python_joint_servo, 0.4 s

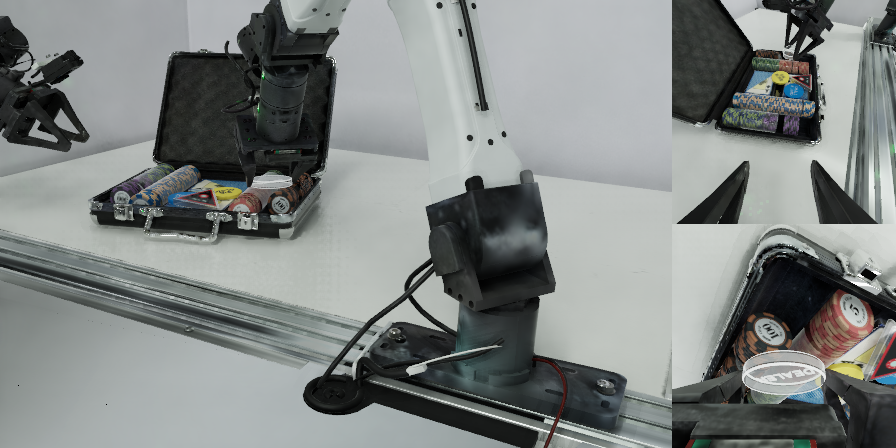R joints 57 117 82 -25 5 10, 286 6 71, 35 37 -86, -71 71 1, 59. L joints 8 51 23 -37 52 60, 187 293 113, 34 -75 -57, -91 -42 0, 62. Camera -497 -514 318, 84 44 -32, 47 -88 1
right.servo_j([0.991, 2.044, 1.437, -0.440, 0.096, 0.177])
right.gripper.move(0.059)
left.servo_j([0.131, 0.892, 0.395, -0.645, 0.907, 1.042])
left.gripper.move(0.062)

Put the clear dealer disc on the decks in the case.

right.servo_j([1.015, 2.256, 1.799, -0.527, 0.096, 0.144])
right.gripper.move(0.054)
